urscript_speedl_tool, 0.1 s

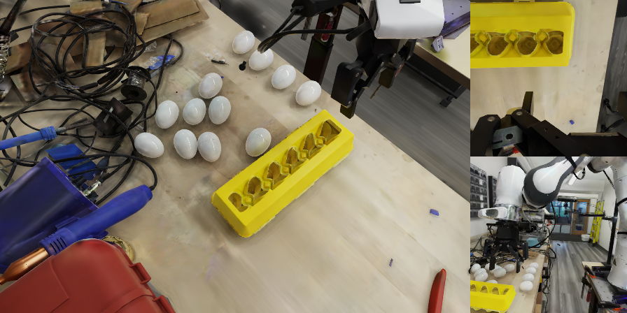R 210 437 328, 12 98 -14, 78 0 63, 87. Camera 603, 0 89 46, 100 0 0

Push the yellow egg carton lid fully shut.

halt
